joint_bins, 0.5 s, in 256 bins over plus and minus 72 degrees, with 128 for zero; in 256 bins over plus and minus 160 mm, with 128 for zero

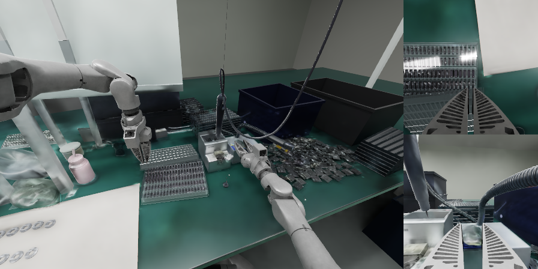R joints -67 -3 1 -77 2 8 14, 586 -178 128, 97 23 -5, 23 -97 0, 43. L joints -29 43 114 -63 16 -59 -58, 433 281 147, 5 1 -100, -15 99 0, 8. Base. Camera -114 24 640, 84 0 -55, 0 -100 0

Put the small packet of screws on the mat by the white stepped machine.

93 133 126 91 122 111 115 84 127 127 132 128 128 128 130 20 128 128 128
